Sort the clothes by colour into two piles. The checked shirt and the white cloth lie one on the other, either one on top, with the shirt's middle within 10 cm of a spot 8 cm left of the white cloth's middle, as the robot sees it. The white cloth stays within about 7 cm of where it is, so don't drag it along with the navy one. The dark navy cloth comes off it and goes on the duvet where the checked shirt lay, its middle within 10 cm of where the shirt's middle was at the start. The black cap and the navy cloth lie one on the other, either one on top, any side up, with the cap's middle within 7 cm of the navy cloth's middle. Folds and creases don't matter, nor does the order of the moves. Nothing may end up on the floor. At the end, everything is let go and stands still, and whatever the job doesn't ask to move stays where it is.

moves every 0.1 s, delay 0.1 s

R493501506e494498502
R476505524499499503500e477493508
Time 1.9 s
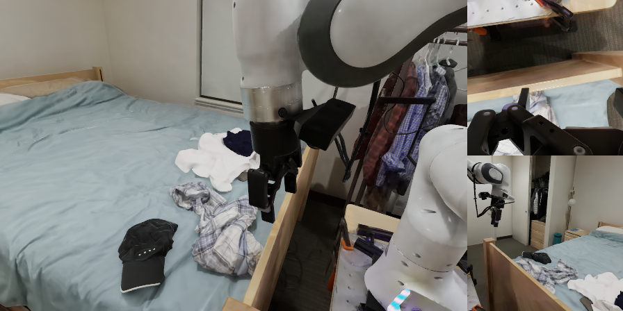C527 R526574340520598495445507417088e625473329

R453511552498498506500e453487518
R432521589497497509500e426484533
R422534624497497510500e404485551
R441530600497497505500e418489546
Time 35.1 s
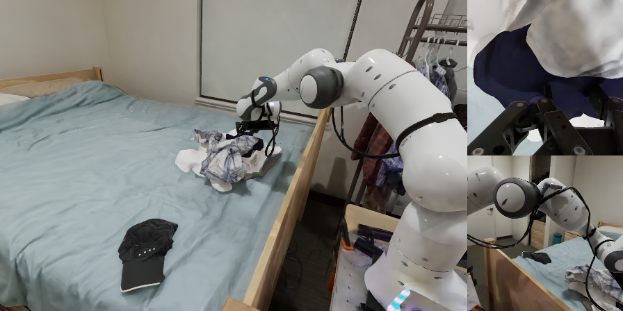C527 R520626545483590540405496469035e571531416

R496517502499500499465
R496518501499500499474
R496516501499500499484
R495512500499499499490
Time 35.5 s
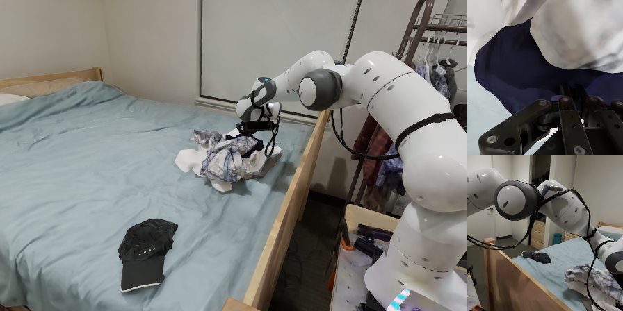C527 R520629546483590539405496469010e570532417

R495508500499500499490
R495506500500500499490
R495506500
R495507500
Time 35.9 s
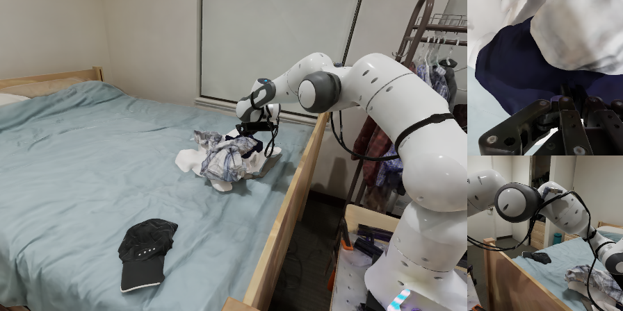C527 R520629546484591539405496469010e570534417

R495507500
R495507500
R495506500
R495506500
R495506500
R496506500
R496506500
R496506500
R496506500
R496506500
R496506500
R496506500
R496506500
R496506500
R496506500
R498499503
R500491506
R502484509
R505478512
R507473514502500500490
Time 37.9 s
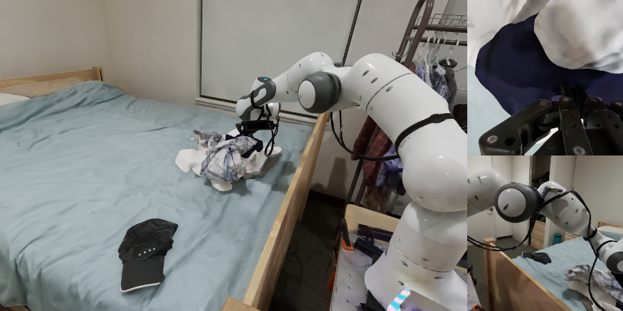C527 R520627547484591538405496469009e571534417

R509470516
R510467517503500499491
R511463517503499499491
R512458519505499499491
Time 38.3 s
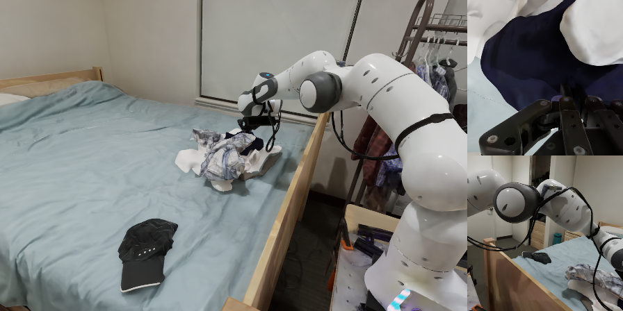C527 R522622550484590540405496470009e572533418

R513454520507499500491
R515451521508498500491
R515449521509498500491
R514447519510497500491
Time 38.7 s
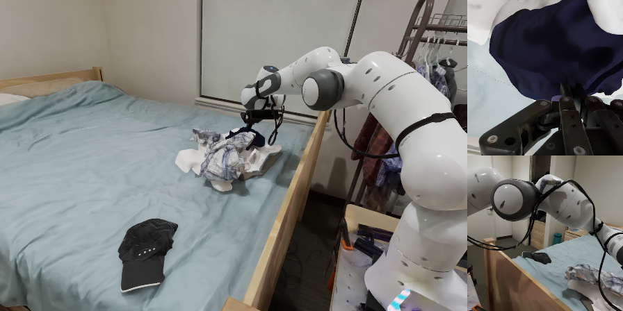C527 R526613556484588544404496472009e574531418

R513446516510497500491
R513443509508497499491
R514440503506497499491
R516433494502497497491
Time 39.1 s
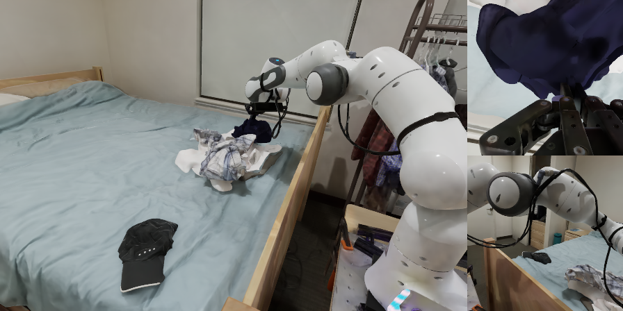C527 R530602560483585550404497472009e576526417

R517428486499497496491
R518426478496497496491
R518426473495497496491
R519427470494497496491
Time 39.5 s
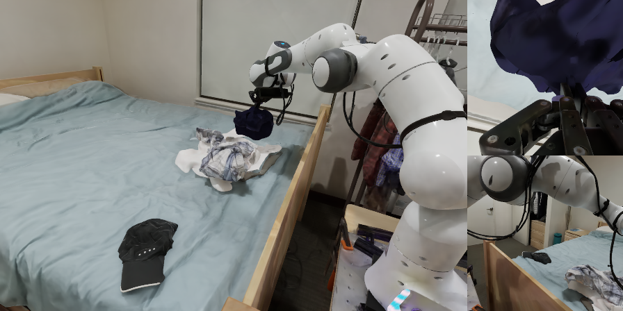C527 R533587559484586549404498472009e577518415

R520429468494497495491
R520431468494497495491
R520431468494497495491
R514449475496497497491
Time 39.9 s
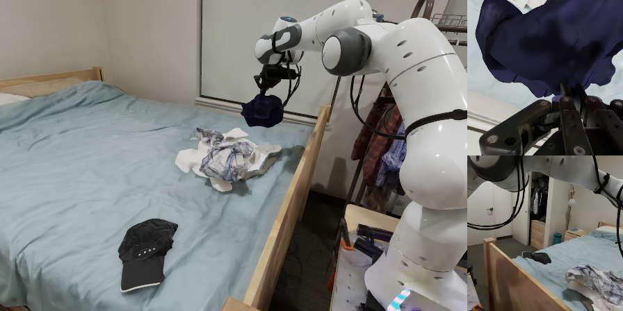C527 R539567552487590542404499473009e580507410

R509466483499496498491
R505481490500496498491
R503491493501496498491
R502492494501497498491
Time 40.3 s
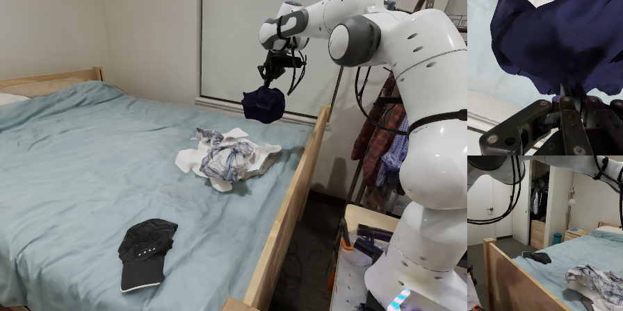C527 R541561549488591540404499473009e581503407

R502489495501497498491
R501487496502497499491
R500488496
R500493497
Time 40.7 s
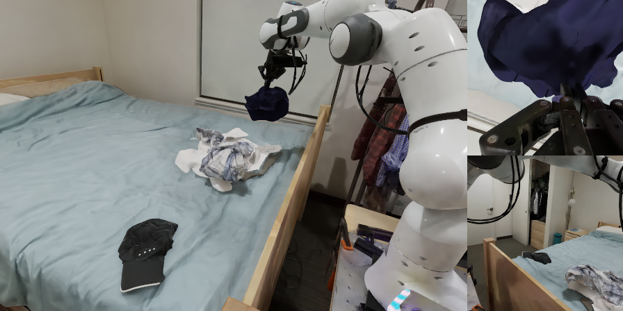C527 R541559548488591540405500470009e581502407

R499498498
hold
R499503502
R499502503
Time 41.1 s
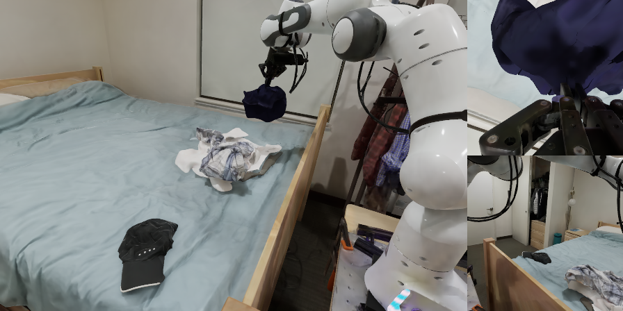C527 R541558547488591540405501469009e582500405

R500501503
R500500503
R499500503
R499500502
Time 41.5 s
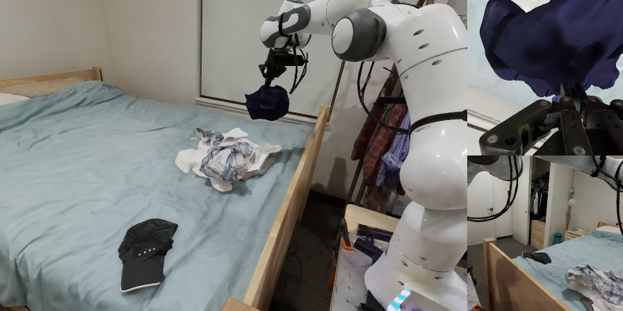C527 R541558547488591540405501469009e582500405

R499500502
R499500502
R499500502
R499500502
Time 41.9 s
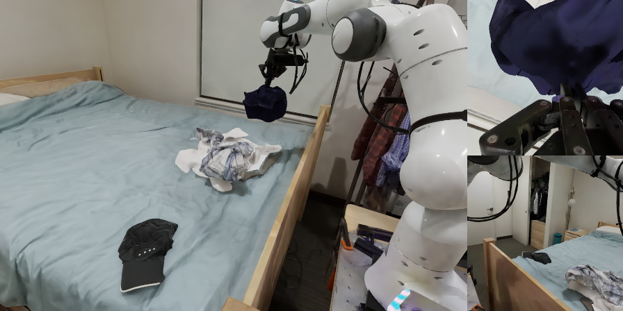C527 R541558547488591540405501469009e582500405

R499500502
R499500502
R499500502
R499500502
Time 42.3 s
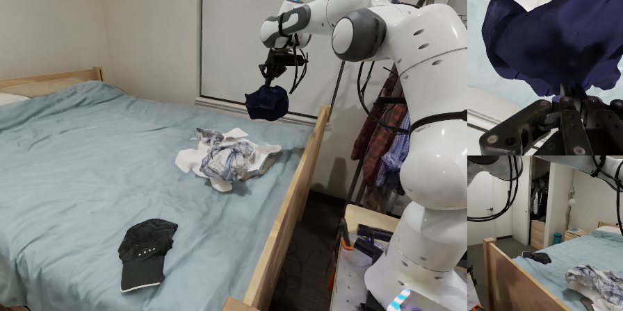C527 R541558547488591540405501469009e582500405

R499500502
R499500502
R499500502
hold
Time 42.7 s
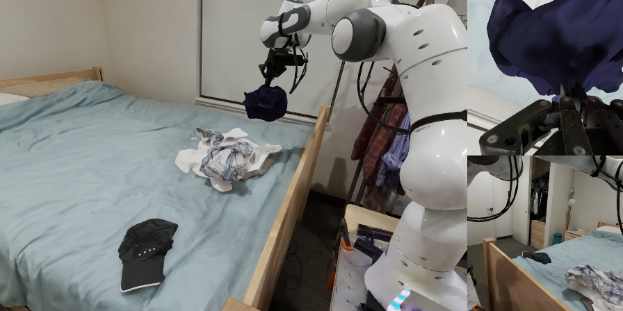C527 R541558547488591541405501469009e582500405

hold
hold
hold
hold
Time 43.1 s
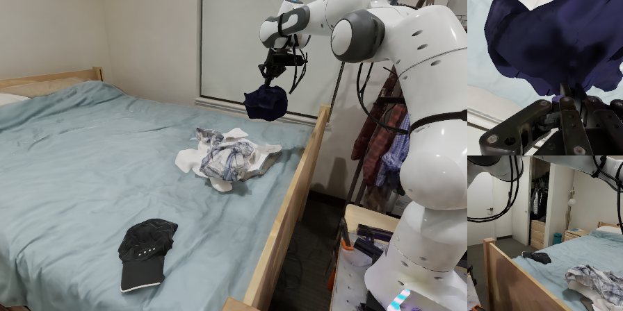C527 R541558548488590541405501469009e581501405

hold
hold
hold
hold
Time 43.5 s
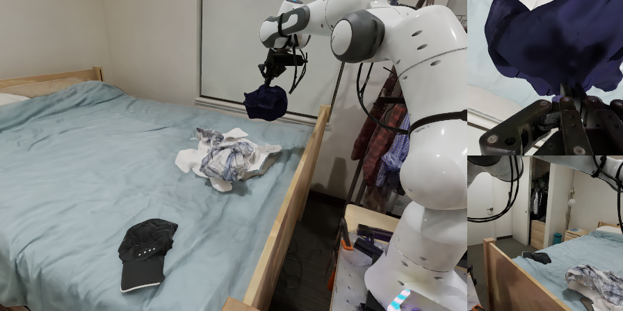C527 R541558548488590541405501469009e582501406

hold
hold
hold
R499500498
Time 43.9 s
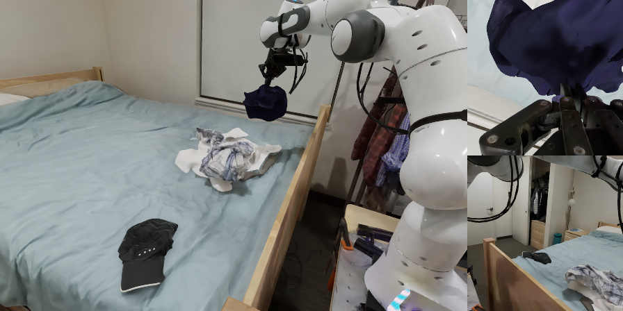C527 R541558548488590541405501469009e582501406

hold
hold
hold
hold
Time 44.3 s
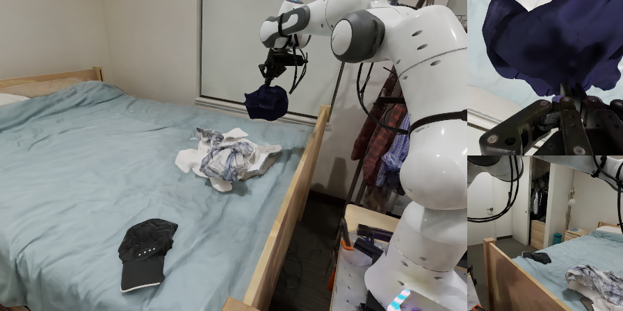C527 R541558548488591541405501470009e582501406

hold
hold
hold
hold
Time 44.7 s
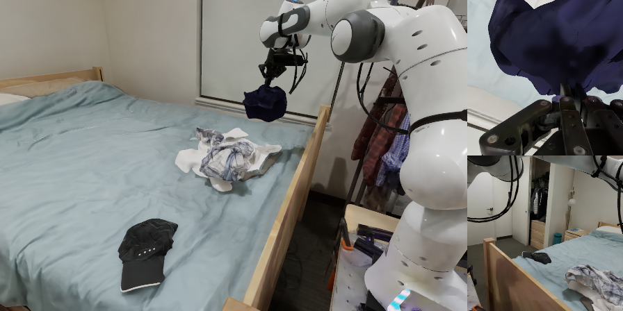C527 R541558548488591541405501470009e582501406

hold
hold
hold
hold
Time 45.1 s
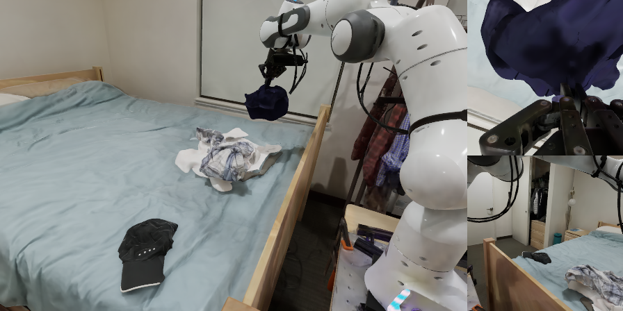C527 R541558548488591541405501470009e582501406

hold
hold
hold
hold
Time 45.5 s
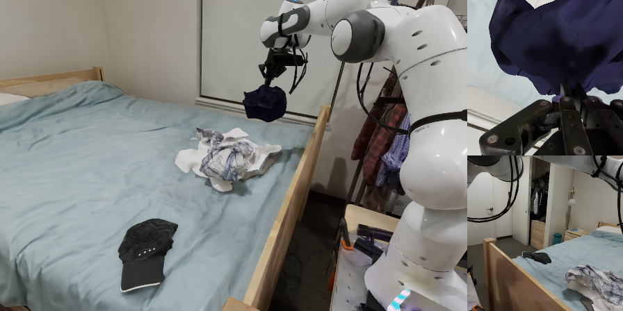C527 R541558548488591541405501470009e582501406

hold
hold
hold
hold
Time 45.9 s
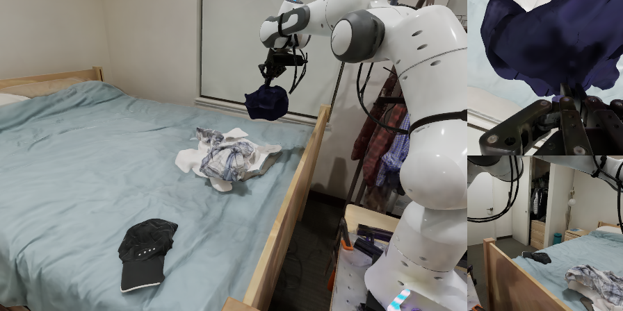C527 R541558548488591541405501470009e582501405

hold
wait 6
R497500485499500500491
R493500471498500499491
R489500457
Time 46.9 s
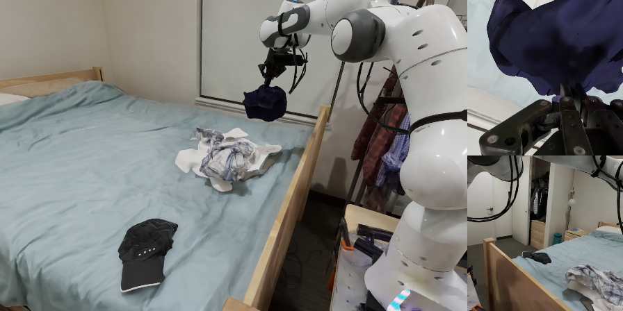C527 R540558546488591540405500470009e581499404

R491499460
R494498457499499498491
R498499455
R499500452500500497491
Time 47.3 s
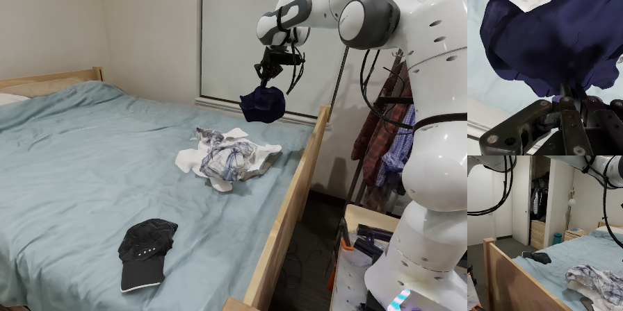C527 R535557534486592536405498469009e581492397

R500500460501500497491
R499500458501500497491
R499500457501499497491
R498500454501499497491
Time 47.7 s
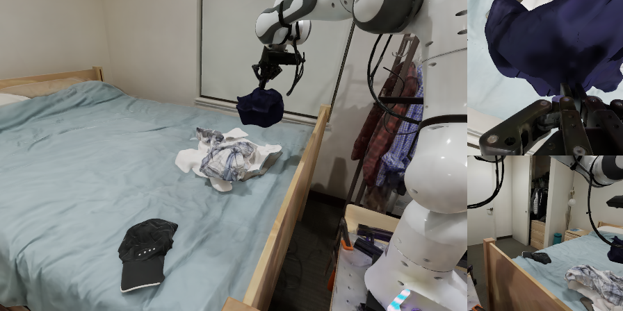C527 R532557523487593534405498468009e583485389

R499500462501500497491
R498499461
R497499459502500498491
R496499456501499498491
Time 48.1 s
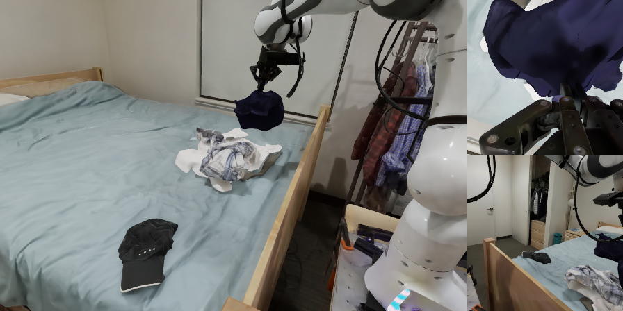C527 R529557509488594531405499468009e585479380

R497499463
R496499463
R495500461502499498491
R492502457501499498491
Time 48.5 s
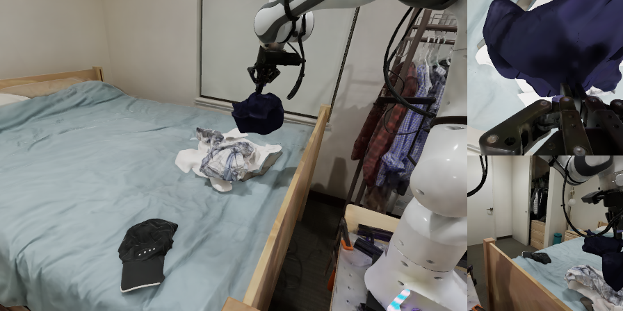C527 R526557497489595529406499467009e587475373

R493502465
R492503464502499498491
R491506464501499498491
R489508460
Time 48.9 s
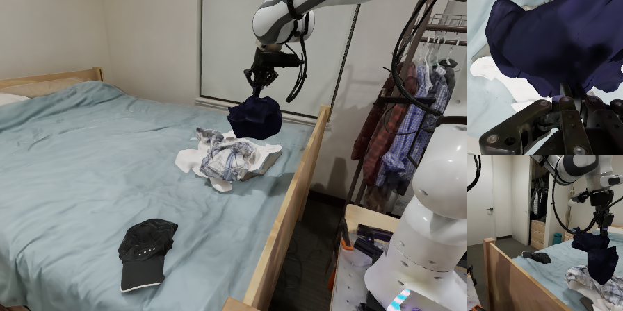C527 R523558487489596527406499467009e590473368

R490507468
R489509469502499498491
R487512469
R484515467502499498491
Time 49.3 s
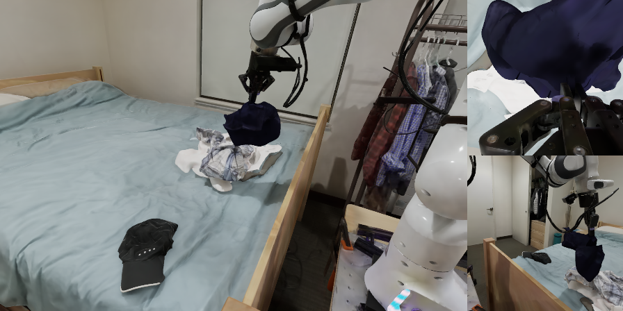C527 R518561474490596525406499466009e591471363

R486513473
R485516475502499499491
R484518476502499499491
R481522475502499499491
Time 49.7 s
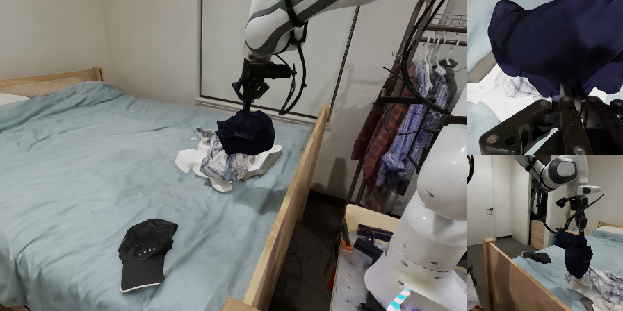C527 R513566464492597523406500466009e591471360

R484519480
R482522481502498500491
R480525483
R477529482502498500491
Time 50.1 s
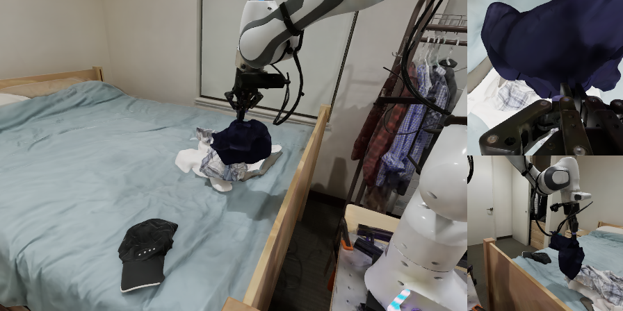C527 R508573456492597521406500465009e590471360

R479525487
R478528487501499499491
R477530486
R475534484501499499491
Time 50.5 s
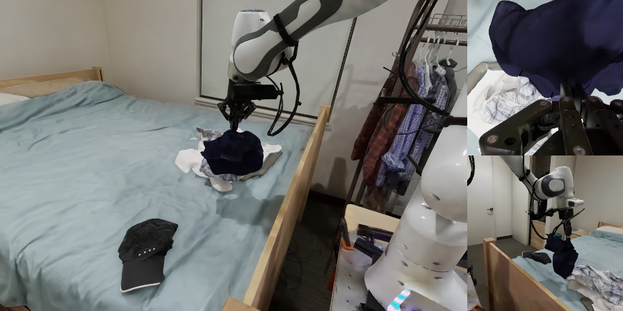C527 R503580448492598519406500465009e588472360

R478529488
R480531486
R482532485502498500491
R482535481
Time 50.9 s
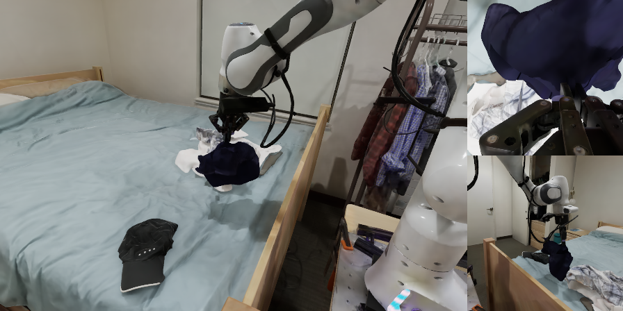C527 R497589442493598518407500464009e584473362

R483538476
R485539474
R487535476
R491534475
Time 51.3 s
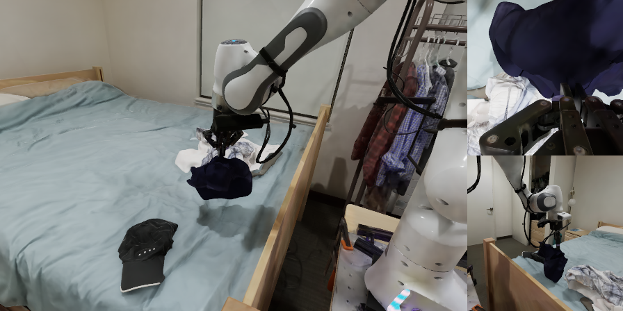C527 R494599433494598518407501464009e580474363

R493534474
R495532475
R496534474
R496537473
